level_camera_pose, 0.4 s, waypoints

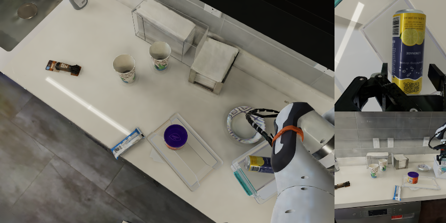R 387 875 120, -22 95 -22, 11 25 96, 64. Camera 959, 0 94 33, 100 -1 0
R597719280478595478511525596064

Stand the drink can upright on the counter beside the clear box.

R597731279482596477510525596065
